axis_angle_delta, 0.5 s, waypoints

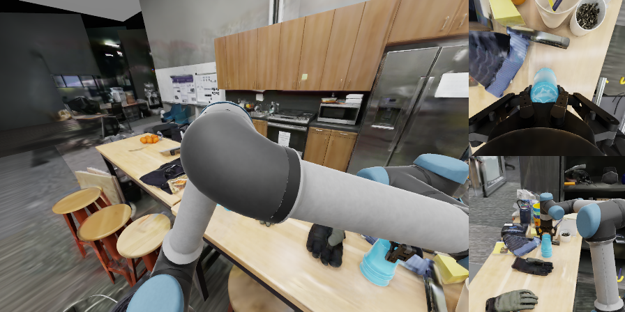R 448 -473 130, 0 0 -100, -100 0 0, 52. Camera -33 -244 607, 76 48 -44, 51 -86 -5

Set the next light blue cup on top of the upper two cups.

position: 0.1 2.3 13.9; gripper: 1.2
